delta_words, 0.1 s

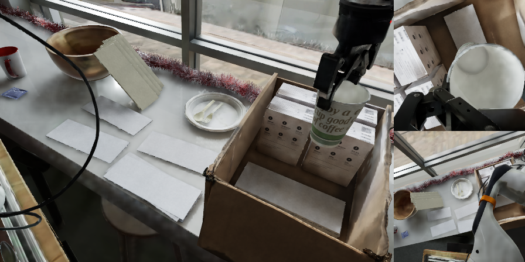R 263 281 400, 6 100 -7, -80 0 -61, 80. Camera 603, 2 68 74, 100 -2 0

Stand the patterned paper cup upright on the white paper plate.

R left 34 up 20 away 37 tipaway 1 cw 10 tipleft 1 open 1
